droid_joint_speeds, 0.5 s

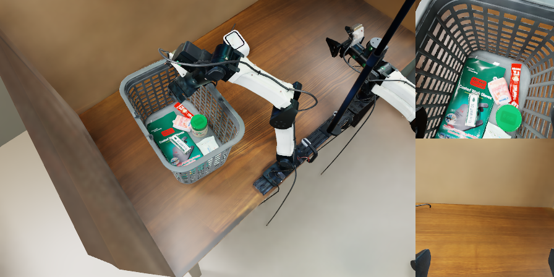R joints -4 2 0 2 5 -6, 245 -286 192, 99 -17 -1, -17 -98 12, 101. L joints 34 104 131 -81 10 20, 364 461 361, 59 17 -79, 20 -98 -7, 97. Camera -178 797 1194, 36 -30 -89, -65 -76 -1

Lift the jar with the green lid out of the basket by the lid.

[0.00, 0.00, 0.00, 0.00, 0.00, 0.00, 0.00, -0.01, 0.13, -0.11, -0.11, -0.09, -0.56, 0.11]
